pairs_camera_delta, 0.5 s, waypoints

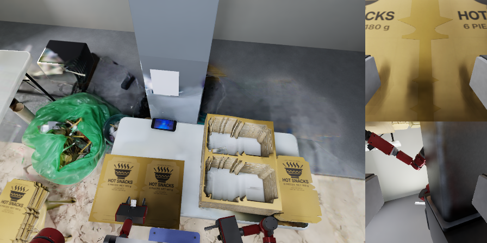R 127 556 1085, -98 16 -7, 17 79 -59, 78. L -262 452 1298, 5 -32 95, 100 9 -2, 77. Camera 1398, 2 -49 -87

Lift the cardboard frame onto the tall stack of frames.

R: position x=-13 y=+20 z=+8 rotation rx=-24.9 ry=-1.4 rz=+13.8 grip=-1 | L: position x=+0 y=+0 z=+0 grip=+1
